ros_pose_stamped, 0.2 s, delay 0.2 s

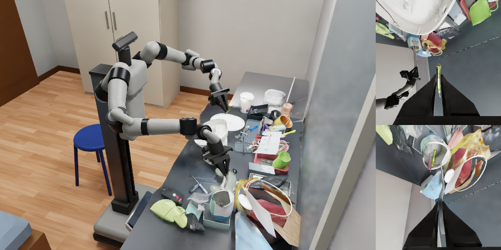R 598 -345 305, 45 -20 -87, 63 76 15, 8. L 502 19 363, 62 -55 -56, 72 68 13, 10. Camera 768 -1210 1123, -29 77 -56, 94 35 0
right_pose: {position: {x: 0.5979, y: -0.3453, z: 0.3046}, orientation: {x: 0.347, y: 0.903, z: -0.012, w: 0.254}}
right_gripper: {position: 0.0083}
left_pose: {position: {x: 0.5018, y: 0.0186, z: 0.3635}, orientation: {x: 0.377, y: 0.799, z: -0.130, w: 0.450}}
left_gripper: {position: 0.0096}

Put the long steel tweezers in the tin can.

right_pose: {position: {x: 0.6007, y: -0.3425, z: 0.3090}, orientation: {x: 0.347, y: 0.901, z: -0.006, w: 0.260}}
right_gripper: {position: 0.0022}
left_pose: {position: {x: 0.5016, y: 0.0148, z: 0.3747}, orientation: {x: 0.384, y: 0.790, z: -0.130, w: 0.459}}
left_gripper: {position: 0.0034}
